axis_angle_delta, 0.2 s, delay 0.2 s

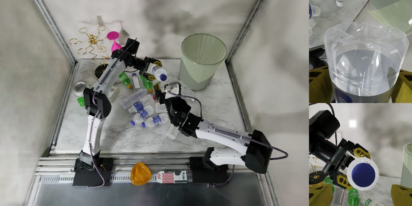R 302 -64 333, 97 23 2, 23 -97 0, 63. L 430 -40 263, -8 -90 -42, 60 -38 70, 58. Camera -166 -6 965, 50 -1 -87, -1 -100 1

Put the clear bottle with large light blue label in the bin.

right gripper: 6.2
left position: 0.0 0.5 1.2; rotation: -0.78 0.63 0.01 1.8; gripper: 4.8
